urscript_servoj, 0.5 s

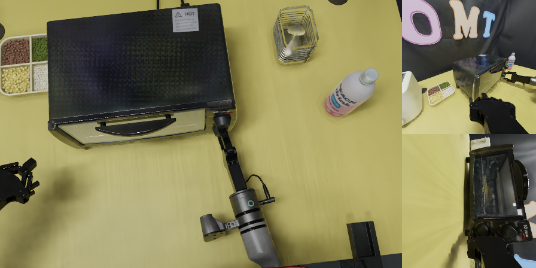R joints -6 129 -159 -58 -109 56 40, 354 -37 66, 96 21 -16, 16 4 99, 45. L joints 26 -90 69 91 69 71 -100, 295 333 190, 71 -53 -46, -60 -80 -1, 0. Camera 166 24 869, 24 -2 -97, -7 -100 0
servoj([-0.1002, 2.2570, -2.7791, -1.0081, -1.8949, 0.9855, 0.6924]) # right
rq_move(78) # right
servoj([0.4505, -1.5772, 1.1973, 1.5964, 1.1986, 1.2331, -1.7394]) # left
rq_move(255) # left

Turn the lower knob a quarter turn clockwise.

servoj([-0.0764, 2.2586, -2.7871, -1.0019, -1.8636, 0.9959, 0.6846]) # right
rq_move(102) # right
servoj([0.4618, -1.5579, 1.1832, 1.5655, 1.1746, 1.2698, -1.7199]) # left
